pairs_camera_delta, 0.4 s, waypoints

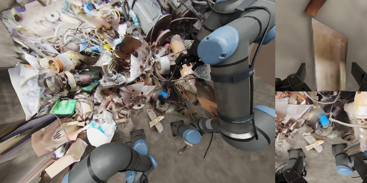R 270 -123 513, -5 53 85, 100 -4 9, 88. L 23 666 850, -9 7 99, -81 -58 -3, 80. Camera 913, 9 -8 -99

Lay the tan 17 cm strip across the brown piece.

R: position x=+0 y=+0 z=+0 rotation rx=+0.0 ry=+0.0 rz=+0.0 | L: position x=-1 y=+0 z=+5 rotation rx=+0.0 ry=-0.2 rz=+0.1 grip=-1
